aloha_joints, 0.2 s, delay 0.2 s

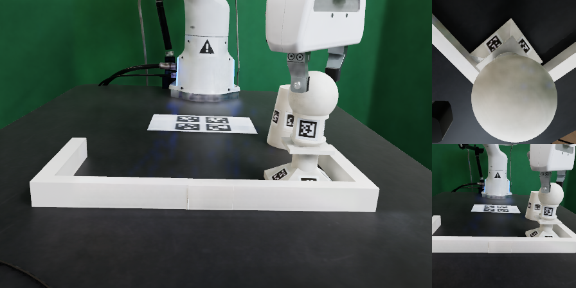R joints 15 27 -7 -113 7 140 -1, 606 95 147, -1 3 -100, -76 65 3, 79. Camera 1092 -71 212, -95 9 -30, 8 100 5
[0.265, 0.468, -0.119, -1.971, 0.119, 2.441, -0.019, 0.99]

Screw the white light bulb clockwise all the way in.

[0.258, 0.495, -0.110, -1.991, 0.098, 2.493, -0.078, 1.00]
